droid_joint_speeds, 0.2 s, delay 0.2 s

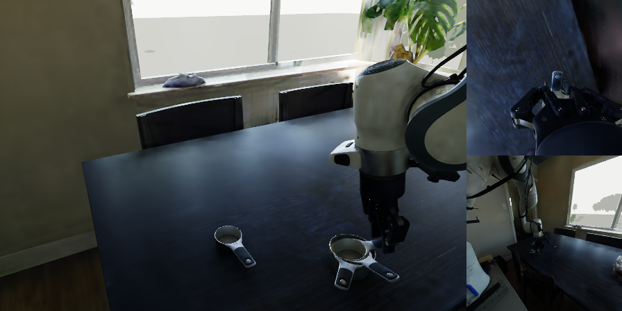R joints -17 36 19 -127 -39 147 -31, 487 20 57, -13 -15 -98, -90 42 6, 43. Camera 202 507 486, 79 -42 -45, -47 -88 0

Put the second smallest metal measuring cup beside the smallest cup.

[0.00, -0.01, 0.00, -0.01, 0.00, 0.00, 0.00, 0.52]
